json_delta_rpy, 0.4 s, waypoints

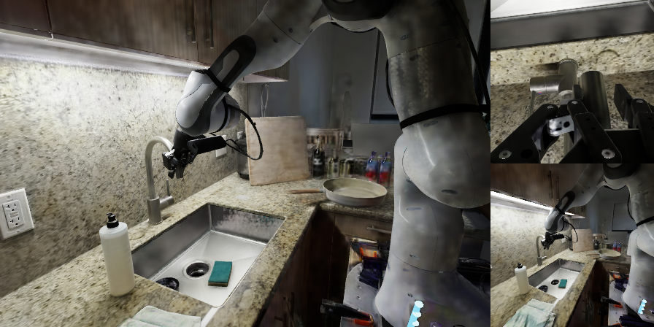R 678 -77 242, 44 -6 -89, 14 99 0, 36. Camera 125 546 476, 42 -87 -25, -90 -43 -2

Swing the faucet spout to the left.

{"arm": {"position": {"x": 29.1, "y": 79.7, "z": 4.8}, "rotation": {"roll": -0.5, "pitch": -5.1, "yaw": -11.6}}}
